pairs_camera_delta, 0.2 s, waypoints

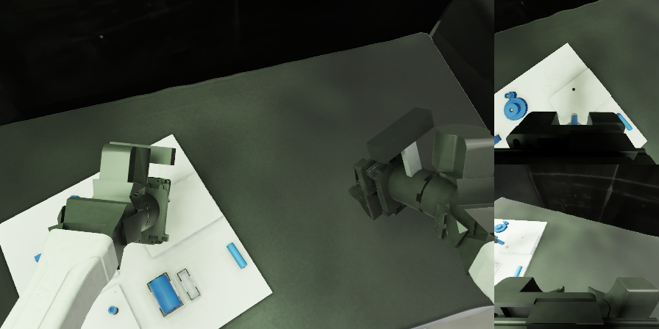R 196 34 671, -46 -27 84, 80 -54 26, 48. L -159 114 695, 5 1 100, 99 10 -5, 13. Camera 754, 0 -43 -90

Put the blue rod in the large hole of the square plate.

R: position x=+0 y=+0 z=+0 rotation rx=+0.0 ry=+0.0 rz=+0.0 grip=-1 | L: position x=-12 y=+10 z=-41 rotation rx=+3.3 ry=-1.0 rz=-2.2 grip=-13
